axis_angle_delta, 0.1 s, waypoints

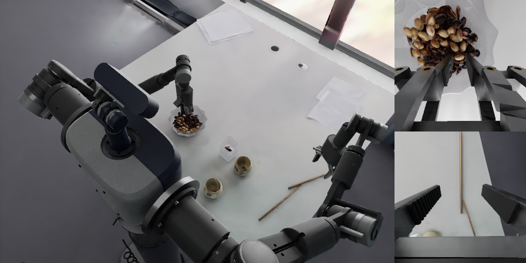R 628 -340 88, 0 1 -100, -41 -91 -1, 74. L 461 281 48, 0 0 -100, 12 99 0, 25. Camera -158 -403 1240, 41 40 -82, 70 -71 0

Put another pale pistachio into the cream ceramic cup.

right position: 0.0 0.1 0.0; rotation: 0.31 -0.23 0.92 0.3; gripper: 7.5
left position: -0.1 0.0 -0.2; rotation: 0.78 -0.35 -0.53 0.7; gripper: 2.5
